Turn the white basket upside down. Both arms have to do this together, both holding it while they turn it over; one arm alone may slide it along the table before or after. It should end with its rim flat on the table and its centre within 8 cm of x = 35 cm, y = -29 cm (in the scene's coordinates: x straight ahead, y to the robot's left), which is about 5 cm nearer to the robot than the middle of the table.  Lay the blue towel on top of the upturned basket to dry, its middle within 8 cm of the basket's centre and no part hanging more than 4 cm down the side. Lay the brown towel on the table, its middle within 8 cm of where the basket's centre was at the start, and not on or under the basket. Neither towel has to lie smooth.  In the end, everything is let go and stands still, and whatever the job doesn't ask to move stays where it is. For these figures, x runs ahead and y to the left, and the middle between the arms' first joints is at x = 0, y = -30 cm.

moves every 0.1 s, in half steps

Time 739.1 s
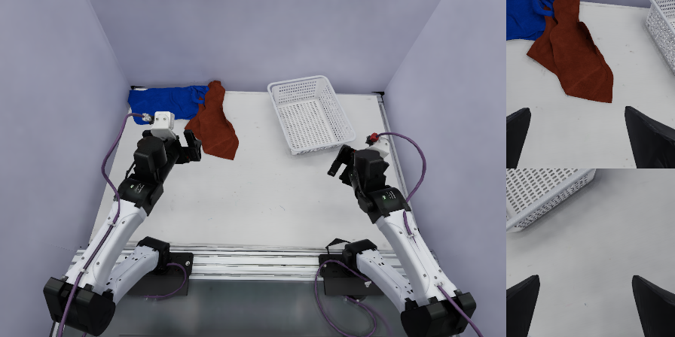C563 R576697353516558580593519468088 L451682367518532593597479488087

R490502510498496499483
R479502523495492497483
R458502543491484495487
R441496563489476494500
R435478574496474495500
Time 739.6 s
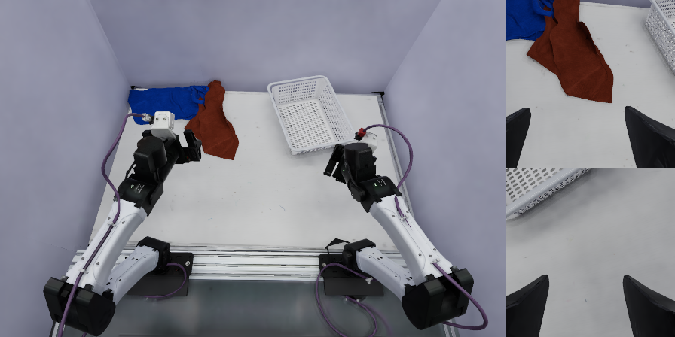C563 R571703357513567573595512472070 L451682367518532593597479488087

R434468580500472496500
R433462582502472496500
R427462588502470496500
R443468567504478497500
R443476563502476496500
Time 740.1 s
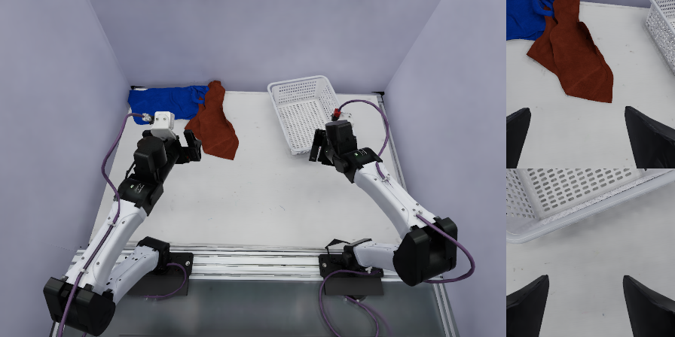C563 R561703369505573569599507486070 L451682367518532593597479488087

R443480563499476497500
R433480577497472496500
R428492579494470494500
R427500572492468493500
R429502568490468493500
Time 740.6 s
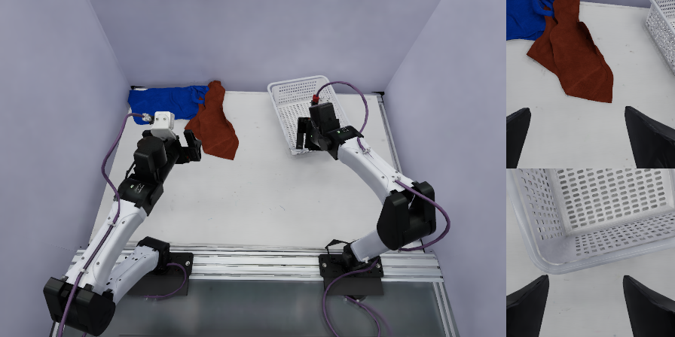C563 R551705381498576565600504499070 L451682367518532593597479488087

R449494548493476496500
R455494541495478497500
R460492533495480497500
R457490538496480495500
R458494536496480495500
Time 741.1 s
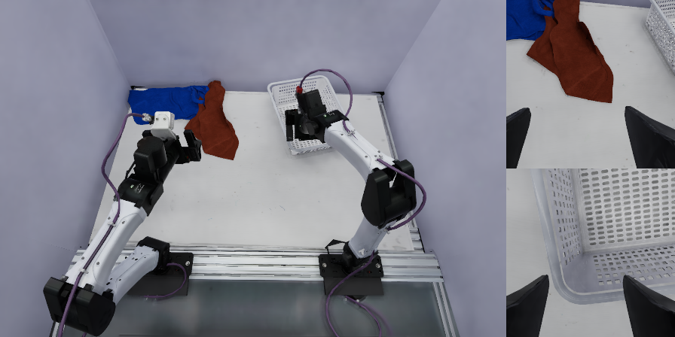C563 R541708391492581559599501512070 L451682367518532593597479488087

R465496527496484495500
R473492520496486498500
R477488517498488499500
R478486515500490500500
R479488518500490500500
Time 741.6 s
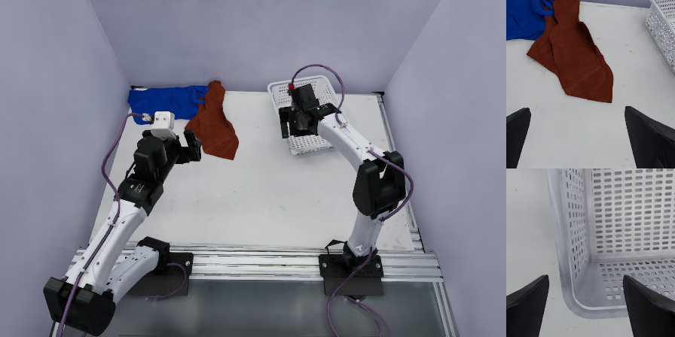C563 R538709394490583555598500517070 L451682367518532593597479488087

R477490517501490498500
R476490519499490497500
R481488515501492498500
R485484510502494501500
R491484504
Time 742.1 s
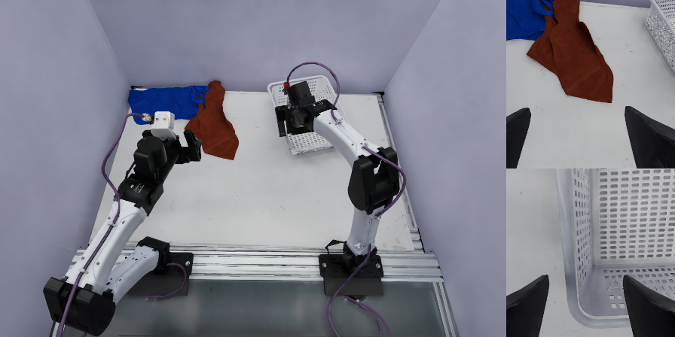C563 R536710396490584553598499520070 L451682367518532593597479488087

R491482504
R493482505
R492482507
R492482507
R493484505
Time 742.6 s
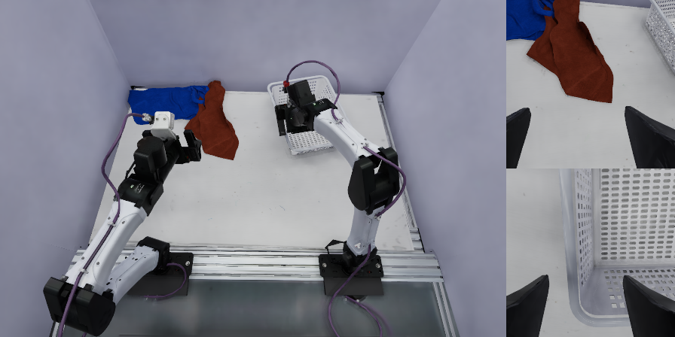C563 R535709396489584554598500521070 L451682367518532593597479488087

R495492502
hold
hold
hold
hold
R498510504500500500485
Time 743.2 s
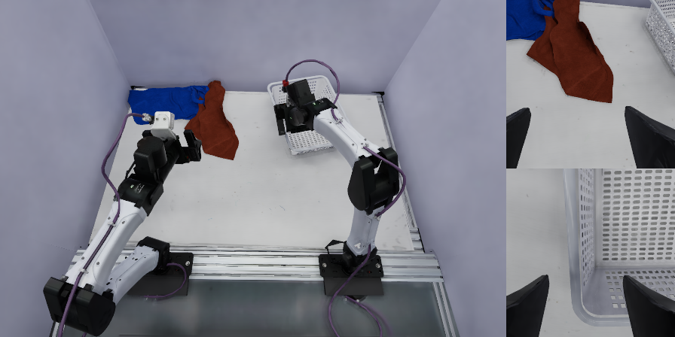C563 R535708397488583554598500522068 L451682367518532593597479488087

R496520507500498500485
R490540515500498500489
R483560523
R478578529
R476586528500496500500
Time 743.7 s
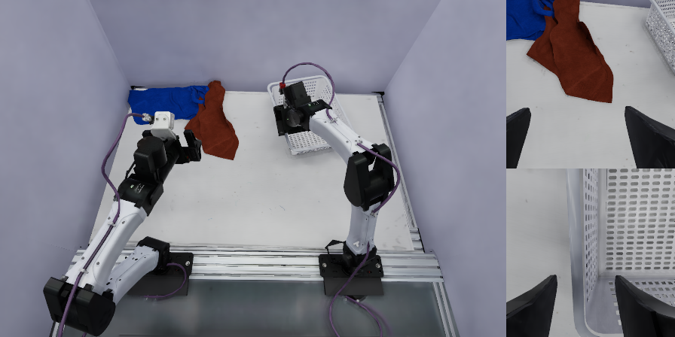C563 R533713399488583554597500523056 L451682367518532593597479488087

R480574524
R486560517
R492540511502500501460
R494526506502500501460
R496522503502500501460
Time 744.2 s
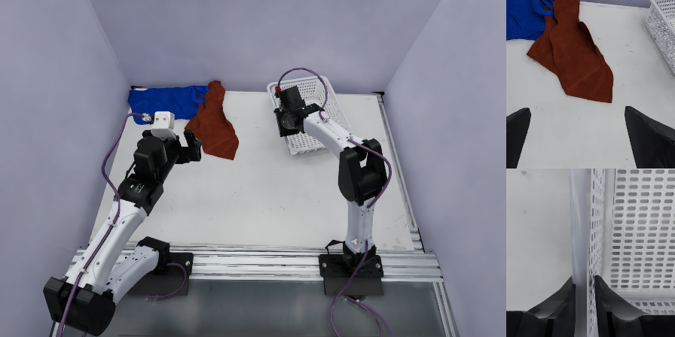C563 R531721402487583554597500524017 L451682367518532593597479488087

R500522500500500500482
R498522499500500500484
R498522499500500500484
R498522499500500500484
R501520498 L504502500504502502460
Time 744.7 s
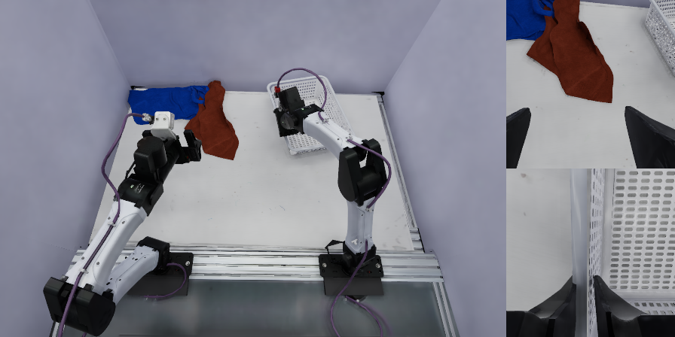C563 R530721403488582555597499524016 L451682367518532593597479488082

R502520496 L506506501508506507460
R495522479497504501490 L515512501518514512469
R490522463497506501490 L523508503529520518500
R480520437496510500490 L530496507537524520500
R470520409490514501490 L536480508541526520500
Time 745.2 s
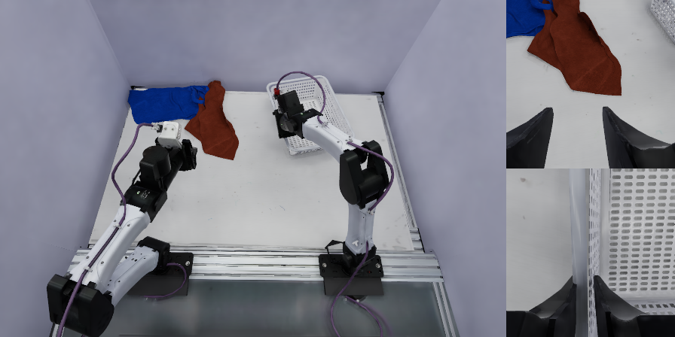C563 R530721401490579560597495523016 L452690366521530593598489482046

R462522386485516503490 L537472511542526518500
R462522373483520507490 L535470510542526518500
R468522374483524507490 L535470510542526516500
R474520377483528507490 L535472507542526516500
R484520400483528507490 L533470506535522512500
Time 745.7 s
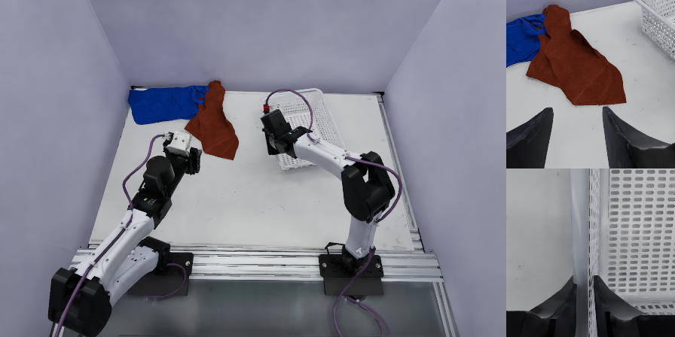C563 R520721384492578562598495519016 L456692367529518594595503470046

R486520399481528506490 L534474505532524513500
R488520396481530506490 L536478506534524514500
R487520381481532506490 L537484504534526516500
R491520395481528506490 L533486502529522513500
R492520393481528506490 L533480502532524513500
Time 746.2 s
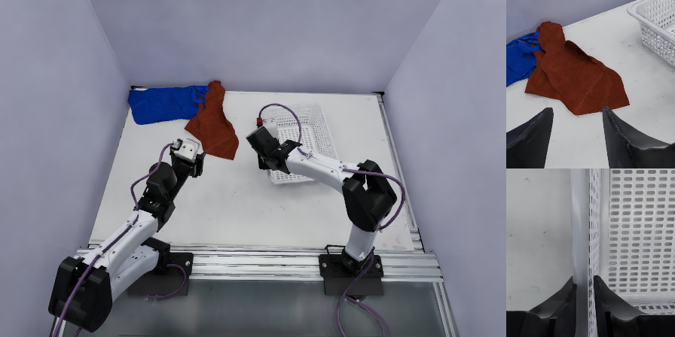C563 R514721371496578562599496512016 L459694368537510592591515462045

R495520395484530505490 L536476501534524514500
R492518384484532505490 L538484500537526516500
R490518388484530505490 L541490500541530520500
R495518400484528505490 L546488500547534523500
R510518431485526503490 L548482499552538526500
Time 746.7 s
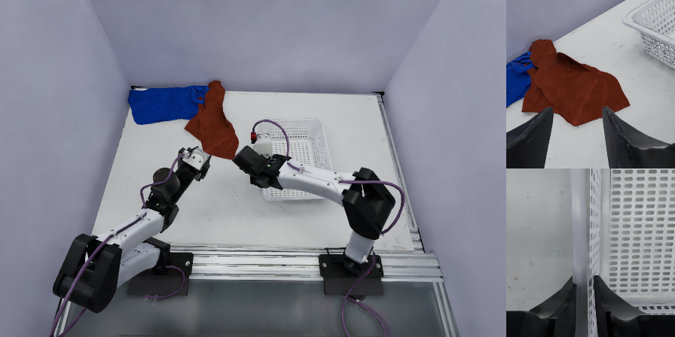C563 R509721358500578562600497505016 L463699368546505588584529454045

R518518450485522503490 L548474499556538526500
R522518464485518503535 L549470497560538523500
R522518468485516503535 L545468497562538524500
R519502469486512501531 L544468494561538526500
R517474482492508498500 L542464493561538526500
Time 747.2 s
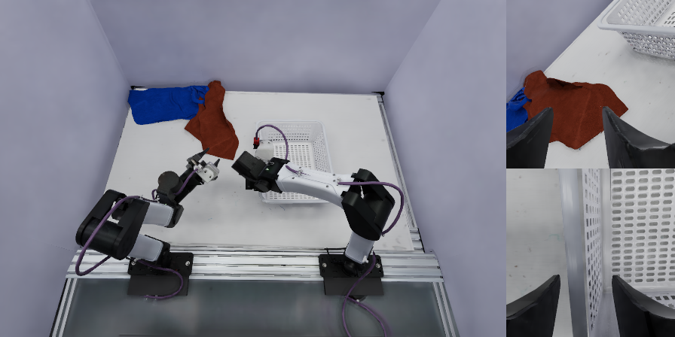C563 R509724352502582557600499498050 L471706369565497576565553446045

R508438498499500497500 L543466492557538529500
R497406510504494500500 L542472493552538530500
R491402516508492502500 L534472496543530526500
R491412538511486501505 L534472500542530523500
R492428557513480498505 L537480504541530525500
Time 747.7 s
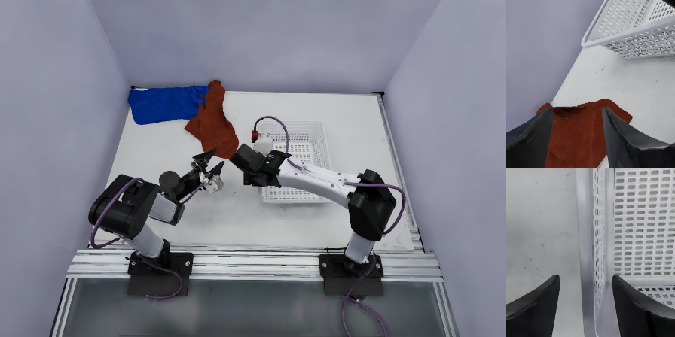C563 R507715353499582557600501501052 L476706367578496562545573448045

R492440561513480498500 L531486505536528522500
R488454580514478499500 L531490505536528522500
R482472592514478499500 L530490503535528519500
R473482604514474499500 L530494503537528520500
R478484583514480499500 L524490502529522513500
